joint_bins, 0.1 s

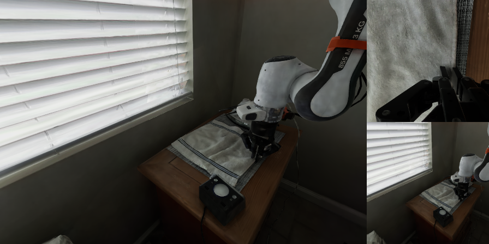R joints -18 44 8 -129 -33 173 -63, 487 -36 20, 0 2 -100, -99 11 0, 12. Camera 388 475 434, 57 -66 -49, -77 -63 -4

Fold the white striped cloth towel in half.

129 128 127 127 128 130 129 0
